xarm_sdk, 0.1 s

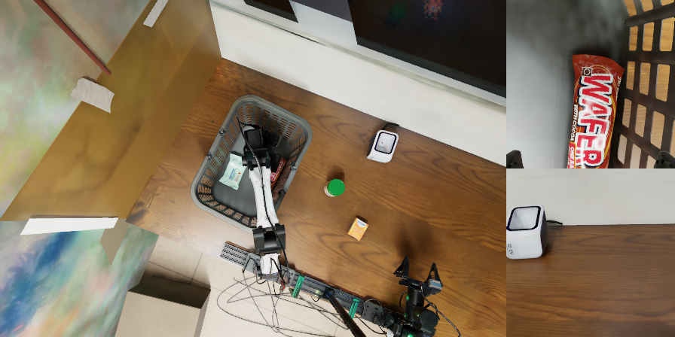R 242 -222 189, 99 13 -10, 13 -99 -3, 97. L 394 407 168, 28 -25 -93, -1 -97 25, 57. Camera 180 396 1390, 13 5 -99, 37 -93 0
right.set_servo_cartesian([241.5, -221.7, 189.1, -161.9, -84.1, -10.7])
right.set_gripper_position(850)
left.set_servo_cartesian([393.7, 406.7, 167.8, 164.8, -15.9, 3.5])
left.set_gripper_position(497)

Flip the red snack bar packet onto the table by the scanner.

right.set_servo_cartesian([241.5, -221.8, 189.2, -161.4, -84.2, -11.2])
left.set_servo_cartesian([393.9, 400.9, 146.7, 164.9, -14.6, 0.9])
left.set_gripper_position(495)
